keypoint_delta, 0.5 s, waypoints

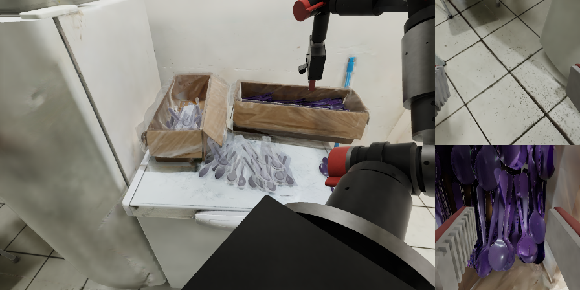R 363 344 776, 21 96 21, 22 -26 94, 40. L -628 727 -7, -54 68 50, 70 3 72, 70. Base. Head -48 40. Camera 547, -1 64 77, 100 1 0

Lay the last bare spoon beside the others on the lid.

R524509495496500496507500493 L500500500500500500500500500 B500500499 E500500
